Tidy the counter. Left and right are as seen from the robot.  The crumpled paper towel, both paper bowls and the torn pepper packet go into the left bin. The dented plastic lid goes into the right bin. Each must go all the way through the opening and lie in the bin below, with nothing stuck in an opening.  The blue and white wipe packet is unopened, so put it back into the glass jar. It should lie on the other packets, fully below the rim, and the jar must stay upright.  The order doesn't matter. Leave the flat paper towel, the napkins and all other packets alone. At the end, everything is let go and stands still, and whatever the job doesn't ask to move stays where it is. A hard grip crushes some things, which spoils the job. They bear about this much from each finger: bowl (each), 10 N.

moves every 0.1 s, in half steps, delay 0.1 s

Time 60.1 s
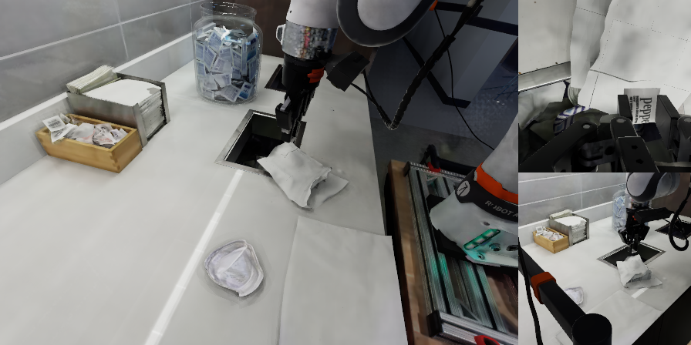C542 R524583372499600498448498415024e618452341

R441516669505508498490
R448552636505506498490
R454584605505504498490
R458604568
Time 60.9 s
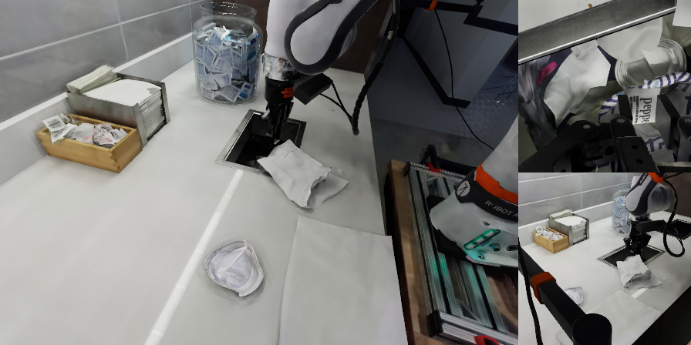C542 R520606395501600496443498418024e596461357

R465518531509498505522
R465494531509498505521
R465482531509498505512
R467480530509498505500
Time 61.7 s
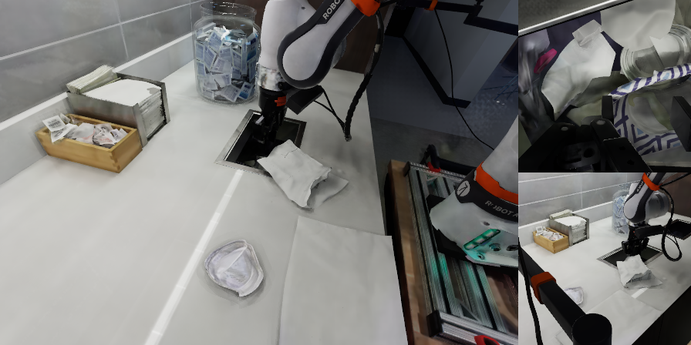C542 R516610399500600499444499417046e591464360

hold
hold
hold
hold
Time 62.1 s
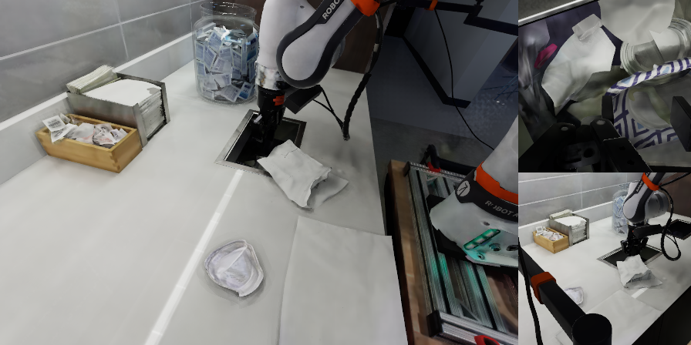C542 R515610399499600500444499417046e591464360

hold
hold
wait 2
R500464500
R500430500
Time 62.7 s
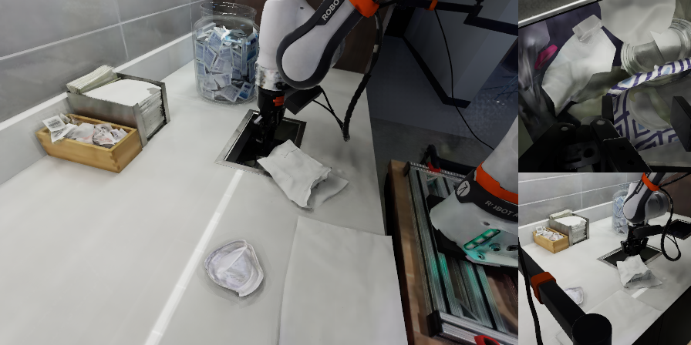C542 R515610399499600500443499418046e591464359

R505378496
R513338489
R537336450499506497540
R561352410497512496540
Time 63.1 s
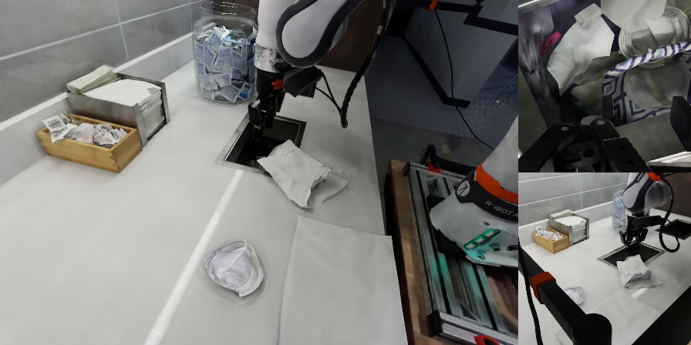C542 R513597400498600501443500418047e597460356

R585406366497520496540
R603454338496522498531
R614488326496526498521
R618504327496526498512
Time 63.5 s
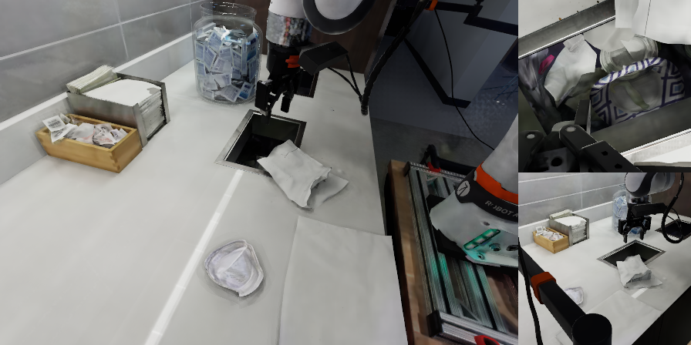C542 R520583385499600501436500423081e612453346

R603504354497524501500
R588500377498522504500
R562496425500516504500
R543494460500510504500
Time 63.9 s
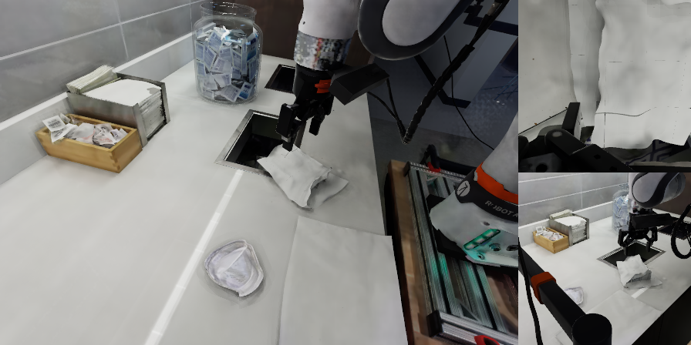C542 R532585363501600500428501431089e624451338

R526494482498506504500
R516496491
R514496492
R514498492
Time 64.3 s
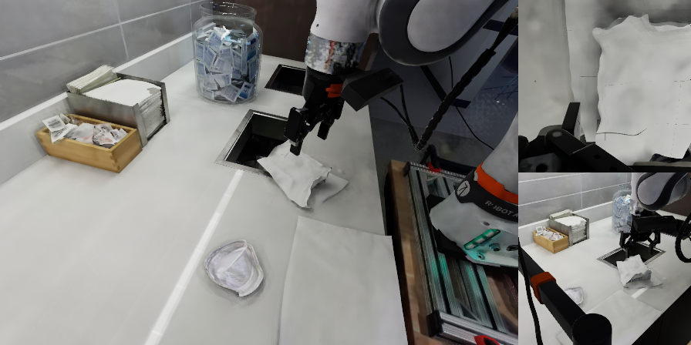C542 R535584361501600501426501432089e628451335

R513496493
R509496496
R505496498
hold
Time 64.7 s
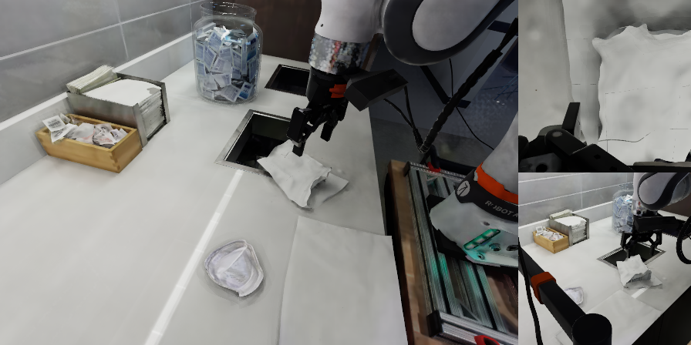C542 R536584360500600499425500434089e630451335

hold
hold
hold
hold
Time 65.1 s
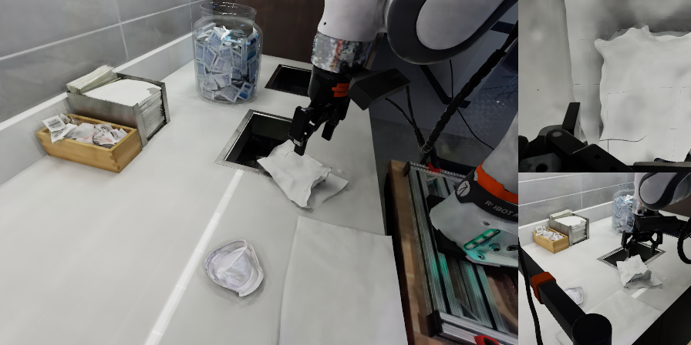C542 R536584360499600500425499433089e631451334

hold
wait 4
R496524500
R494548499
R495570497
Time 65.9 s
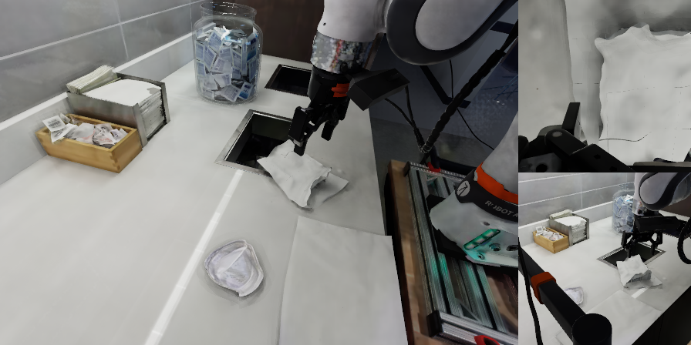C542 R536585360499600500426499433089e630451335

R496586498
R496588498
R496584500
R496558500
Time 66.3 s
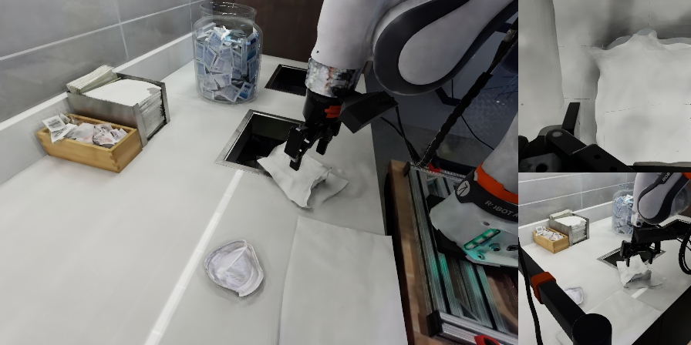C542 R536595359499600499426498433089e621451338

R496534503
R496514503503500499460
R495502504504500500460
R495498504504500500460
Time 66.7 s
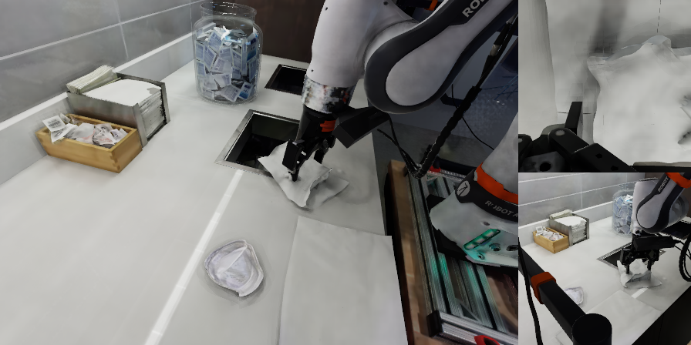C542 R535601359499600498426498433082e615452340

R501502503504500497460
R508510502503500495460
R512512502503502495460
R516514504503502495460
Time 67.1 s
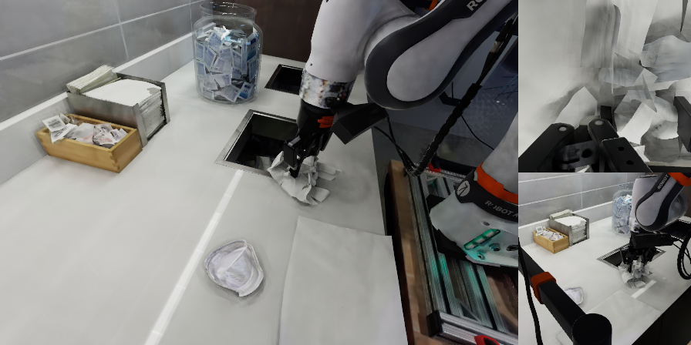C542 R533598359496600499427497432043e616452340

R523516504502502492462
R526516503500502491468
R526510503500502491468
R524500502500502491468
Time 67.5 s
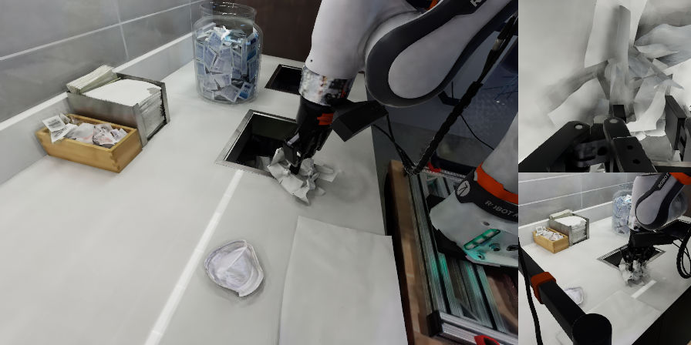C542 R532597359495600499427496432032e617452339

R525490500500502491490
R525470500500502491490
R525452500500502491490
R522428501502502492490
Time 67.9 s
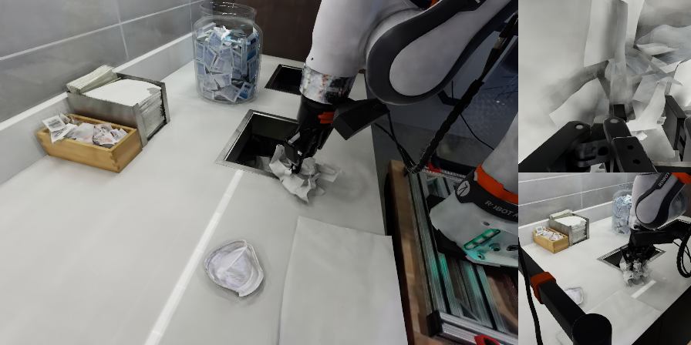C542 R533596359496600499427497432031e619452339

R515410502501502494490
R511406501
R511410501
R510436499
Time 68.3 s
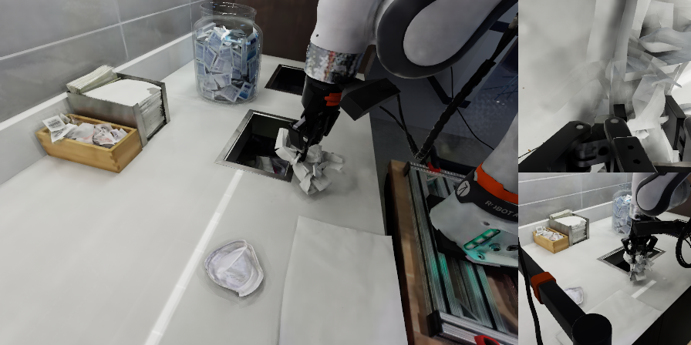C542 R534586359498600500426499432031e627451335

R511462497
R511480497
R511490497
R509492496497502496472
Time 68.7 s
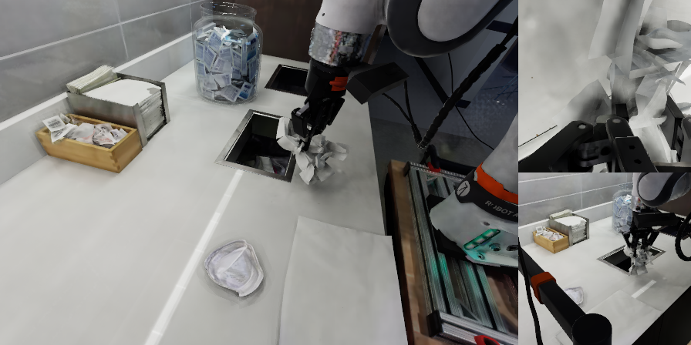C542 R534581360498600501426499432027e632451333

R509492496497502496475
R507490495499500497477
R503490495499500497478
R502492496500500500478
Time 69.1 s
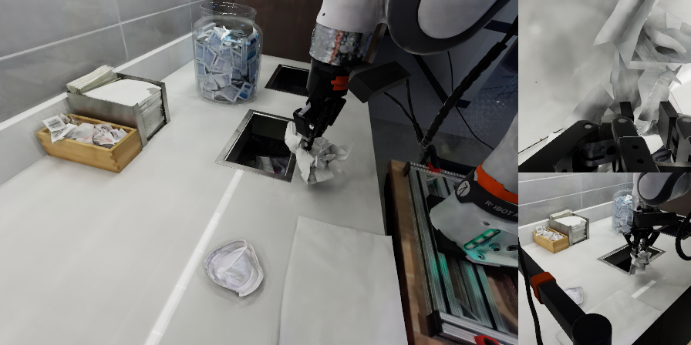C542 R535581359499600500426499433023e632451333

R500496500
hold
hold
hold
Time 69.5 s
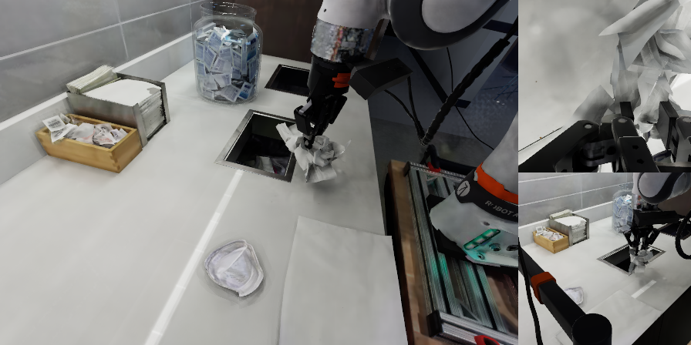C542 R535580359499600500426499433023e633451333

hold
hold
hold
hold
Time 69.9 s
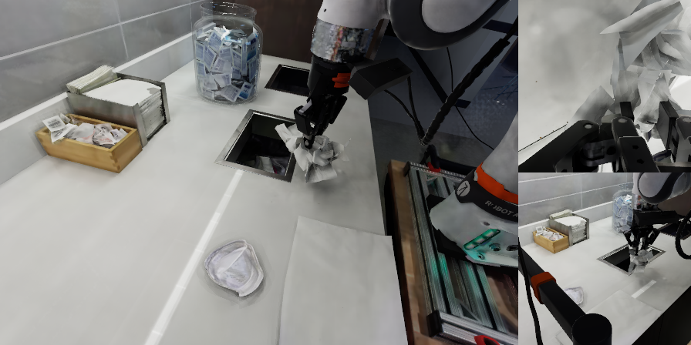C542 R535580359499600500426499433023e633451333

hold
hold
hold
hold
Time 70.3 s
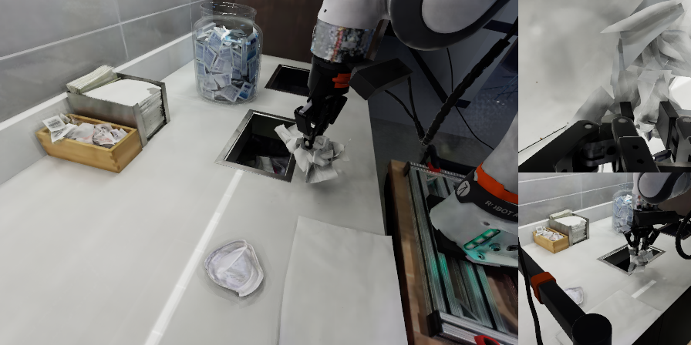C542 R535580359499600500426499433023e633451333

hold
hold
hold
hold
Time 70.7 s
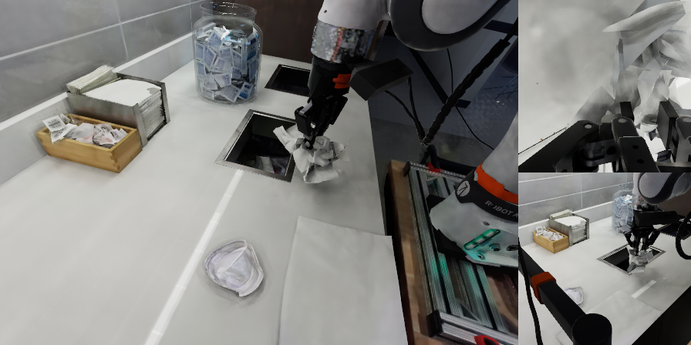C542 R535580359499600500426499433023e633451333

hold
hold
hold
hold
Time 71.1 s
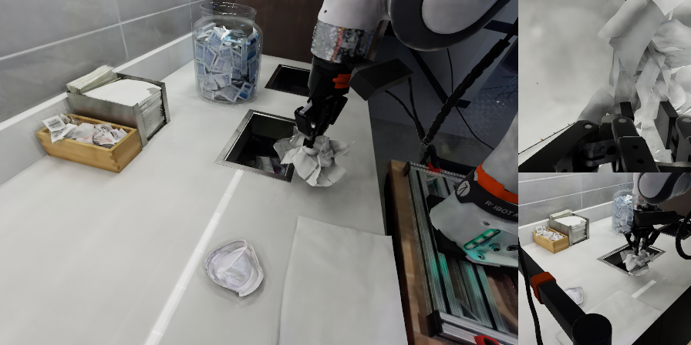C542 R535580359499600500426499433023e633451333

hold
hold
hold
hold
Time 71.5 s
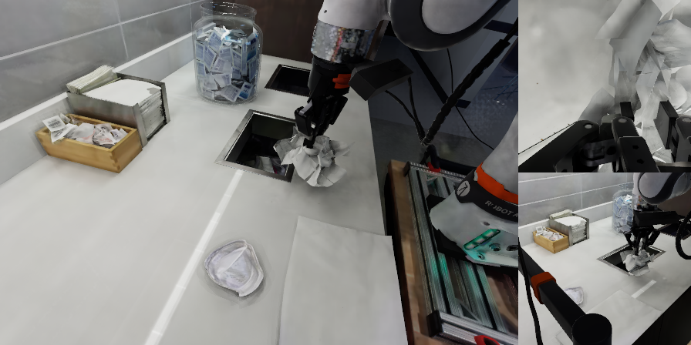C542 R535580359499600500426499433023e633451333

hold
hold
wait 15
R493468508500506500490
R490436515500514500490
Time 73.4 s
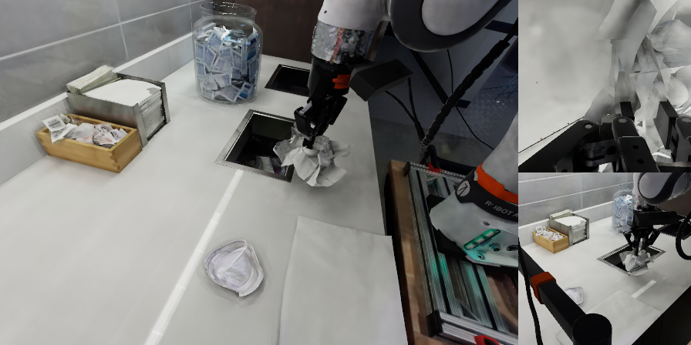C542 R535580359499600500426499433022e633451333

R472432551500542500490
R461438583499568497490
R453458611497586496490
R445480620497594494490
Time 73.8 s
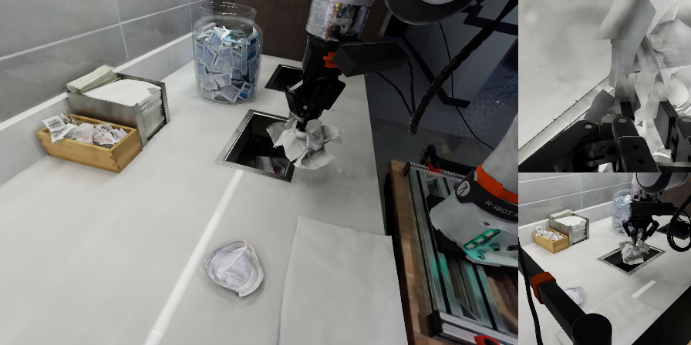C542 R530572367496600501413497451022e632451333

R438502621495596493490
R433516618493598492490
R438554605492588493490
R442584593494578494490
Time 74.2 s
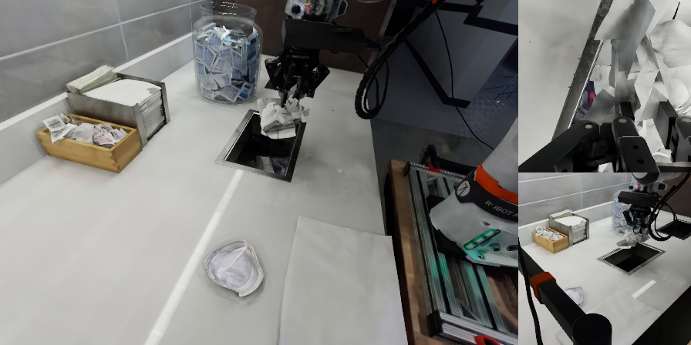C542 R523572384497600503400497498022e622452339

R457612565496552495490
R469628540496532495490
R480630519496516498490
R487626511496508498490
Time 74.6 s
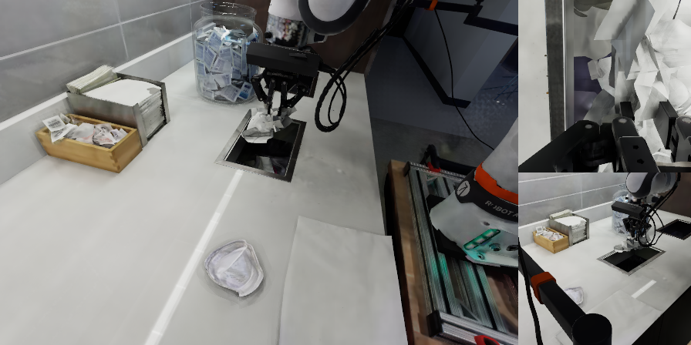C542 R518587393499600501403499525022e607455350

R491622511
R494622511
R496614511
R495608509
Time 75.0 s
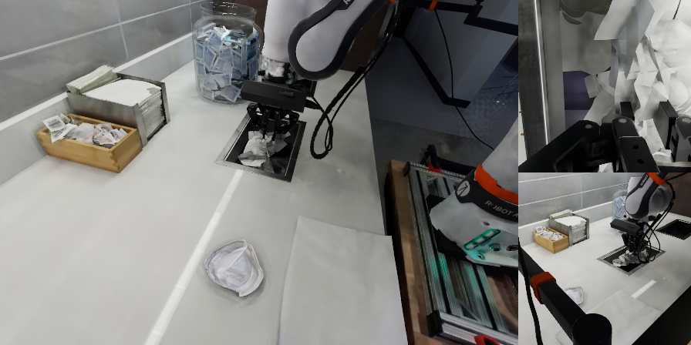C542 R517606393499600500404499527022e596461358

R495572509501500498540
R492538510501500498540
R491510511503500499539
R491496513503500499530
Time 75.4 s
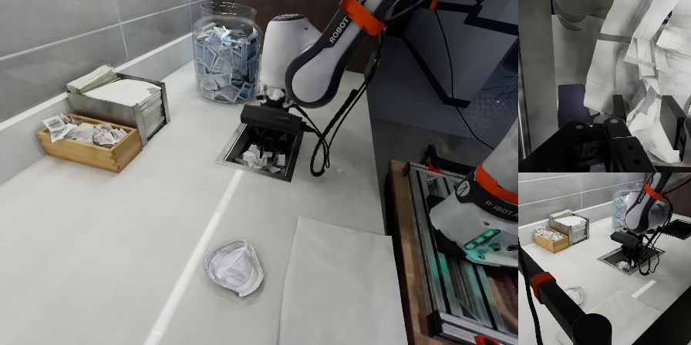C542 R517618393499600500404500527036e589466362

R493492512503500499521
R496494511501502498512
R500496509
R504498505
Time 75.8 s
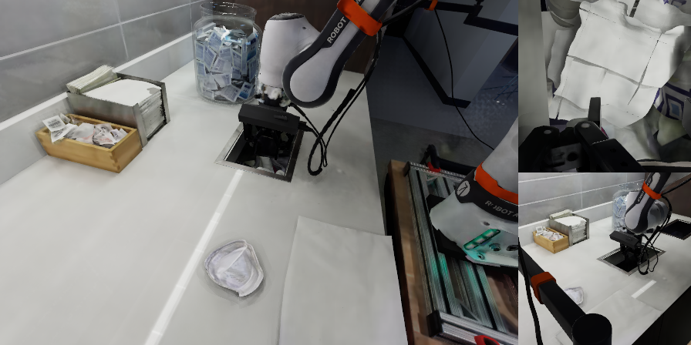C542 R516617394499600501404499527062e588467362

R504500500
R504500497
R504500497
hold
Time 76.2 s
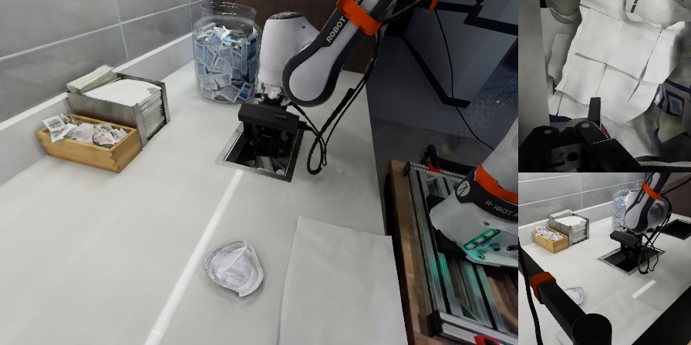C542 R516617395499600501404499528062e588467362

hold
hold
hold
hold
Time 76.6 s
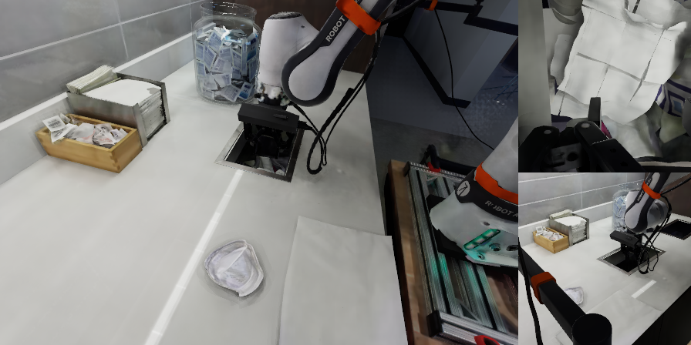C542 R516617395500600501404500528062e588467362

hold
hold
hold
hold
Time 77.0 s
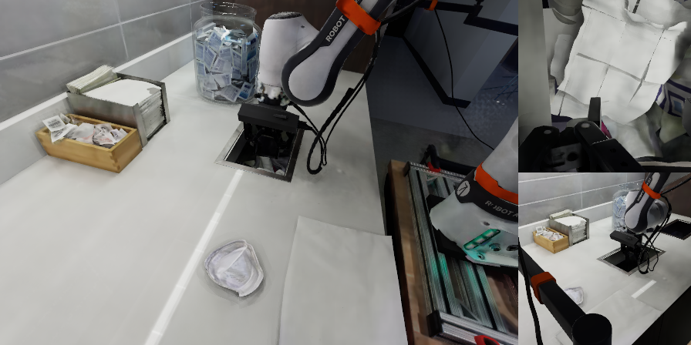C542 R516617395500600501404500528062e588467362

hold
hold
hold
hold
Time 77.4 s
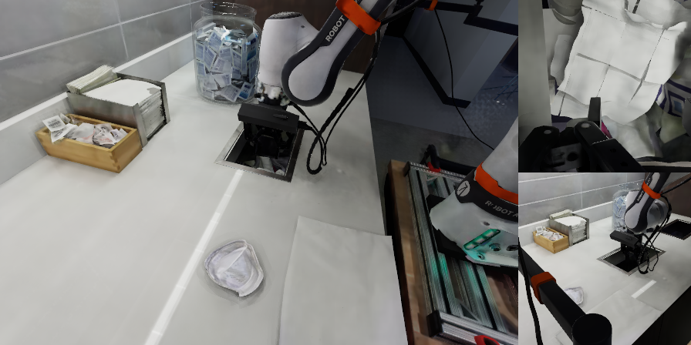C542 R516617395500600500404500528062e588467362

hold
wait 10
R500466500
R500432500
R501380498
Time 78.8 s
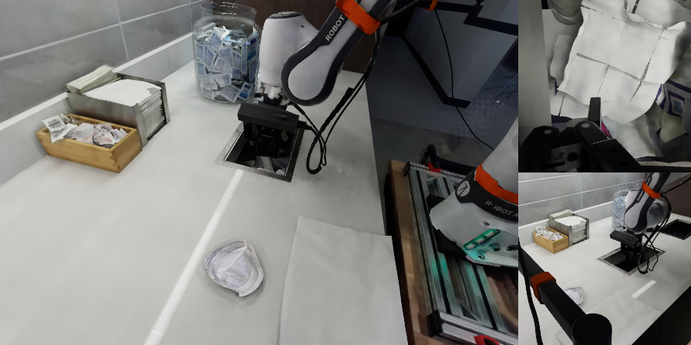C542 R516617395500600500404500528062e589466361

R502338496
R503320474501490503527
R504318452501484503527
R501366402502472501524
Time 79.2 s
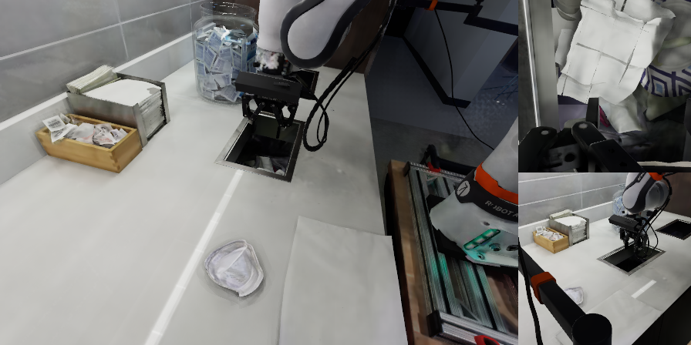C542 R514597394500600500404500527069e598459355

R497412364502460501515
R496462333502452501506
R496490324500450500500
R499502328501448498500
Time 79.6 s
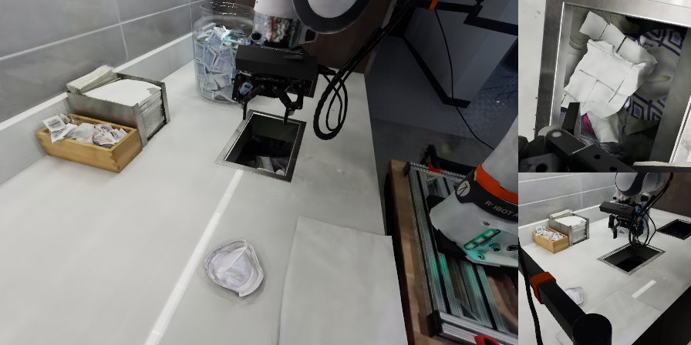C542 R511582375499600500400499508089e608454345

R495500335500448500500
R493498339502448501500
R490496339502448501500
R489496341502448501500
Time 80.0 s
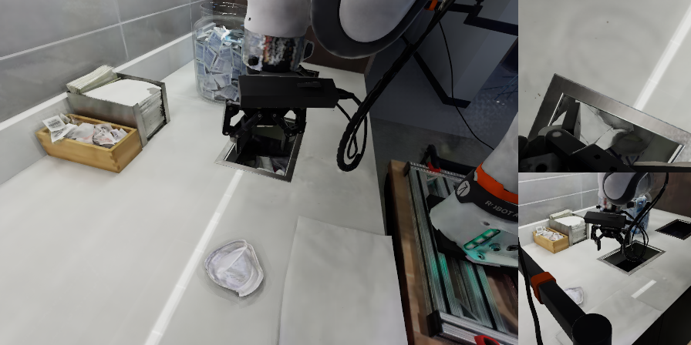C542 R508583348500600499402500481089e609454340

R487496342502448501500
R479496343502446501500
R474498344502446501500
R469510346502446501500
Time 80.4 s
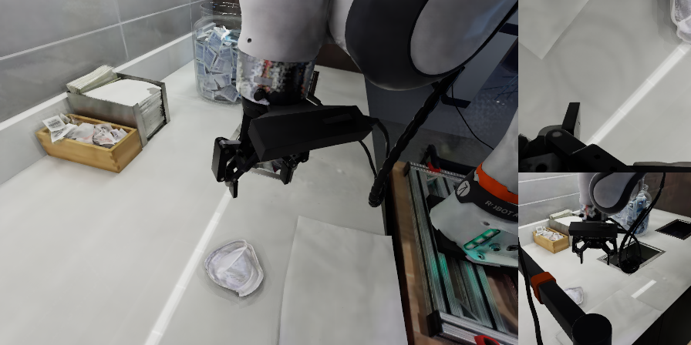C542 R507582322500600499410499456089e608454336

R467520349503448499500
R471550395503462499500
R475574438503476499500
R478566479503488499500
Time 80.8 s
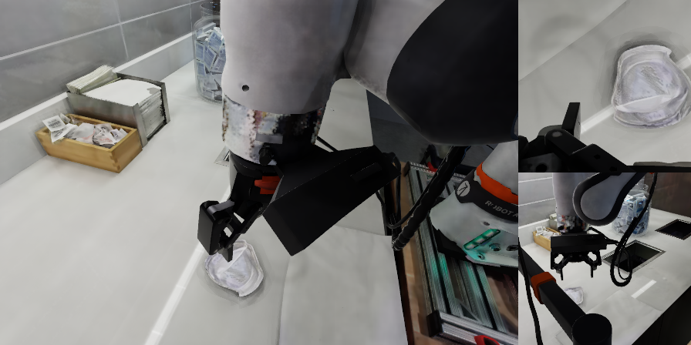C542 R505584300500600499423499436089e602456334

R477546496
R477524501
R479508500502500505500
R481502501502500508500
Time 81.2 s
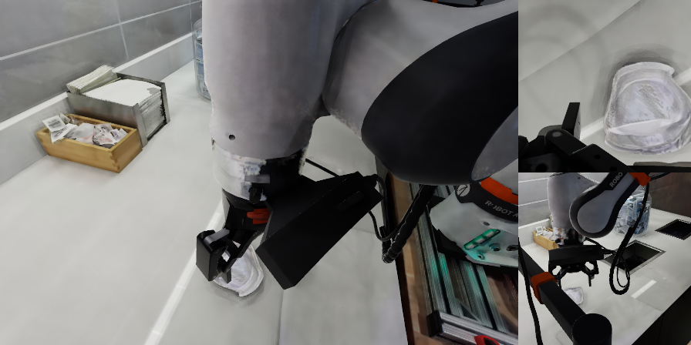C542 R505591298503600499425501433089e595459335

R484502500502500508500
R488504500
R495504502
R498504499
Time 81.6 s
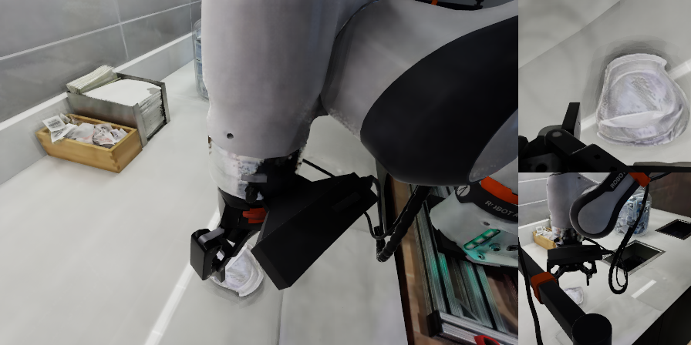C542 R502591298500600500426499433089e595459335

hold
hold
hold
hold
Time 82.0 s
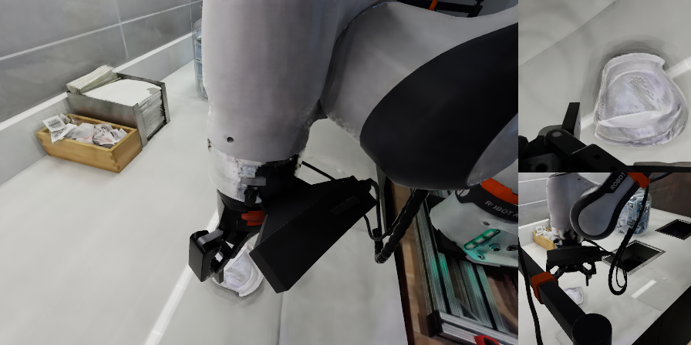C542 R502591298499600500425499433089e594459335

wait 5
R496520498500514500500
R489540494500526500500
R489556494501524498500
R490564492499516497500
R492562493499508497500
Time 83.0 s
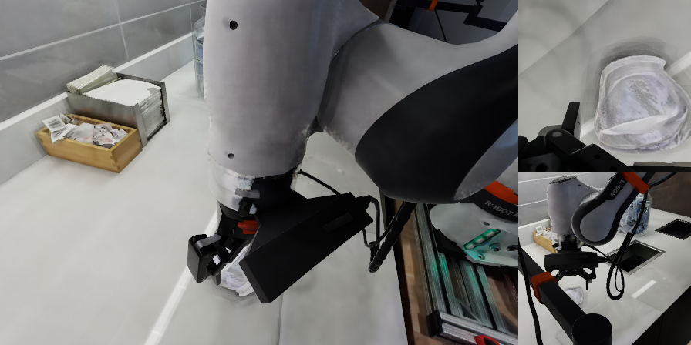C542 R502596298499600501419499441089e591461335

R489556494
R489538496
R487520495
R487506495
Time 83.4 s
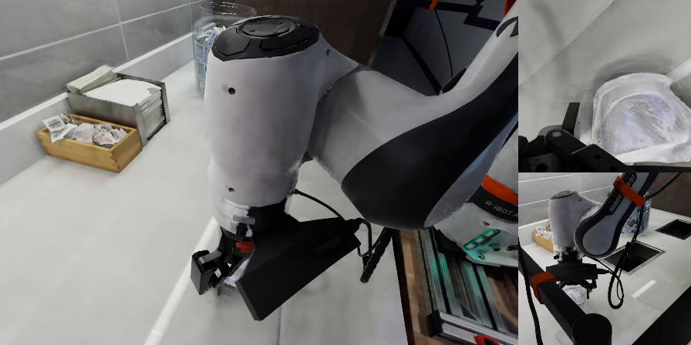C542 R502604298500600500418500443089e586464335

R487498495
R487496495500500500462
R489498496500500500462
R492500498500500500464
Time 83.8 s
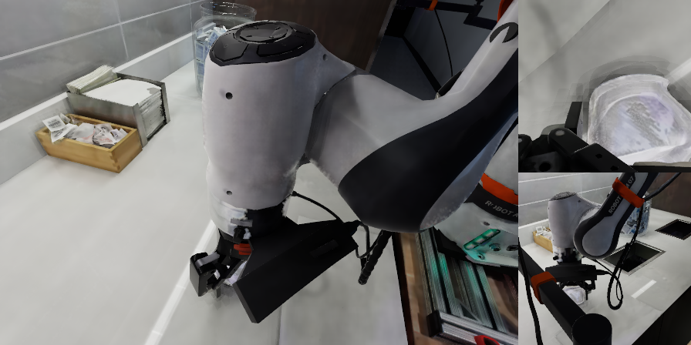C542 R502604297499600500418499443081e586464335

R496502500500500500474
R499504502501500498481
R502502501501500498481
R502502501501500498481
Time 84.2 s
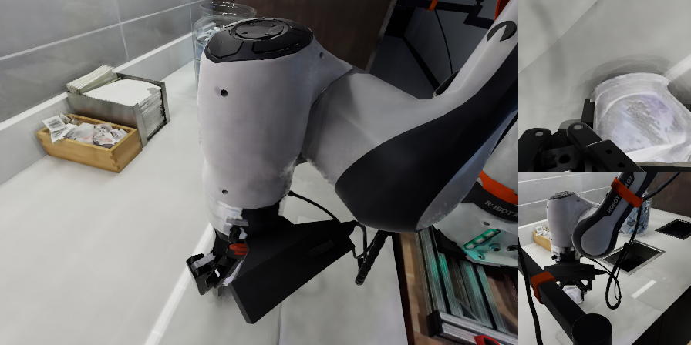C542 R500604297499600500418499443069e585464335

R504502502
R504502502
R504502502
R504502502
R504502502
R504502502
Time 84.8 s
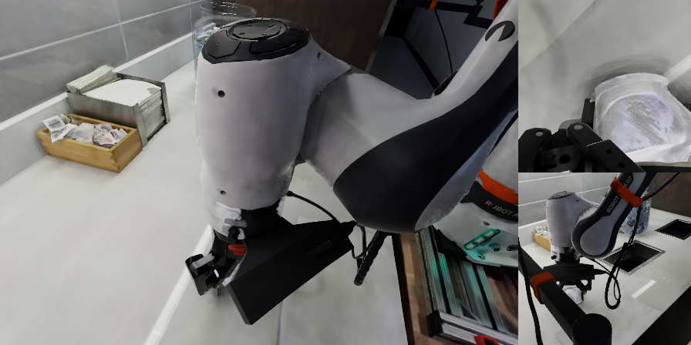C542 R500604297499600500418499443069e585465335

R504502502
R504502502
R504502502
R504502502
R504502502
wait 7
R502466501
R502432501
R506384515
